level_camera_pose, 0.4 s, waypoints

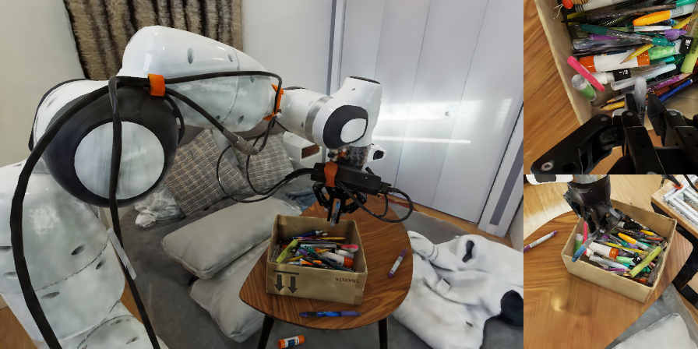R 176 428 585, -8 100 3, -92 -9 39, 12. Camera 586, -1 45 89, 100 3 0
R544607396492600503408491539012

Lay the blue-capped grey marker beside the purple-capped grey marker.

R579616410497600502424497565000
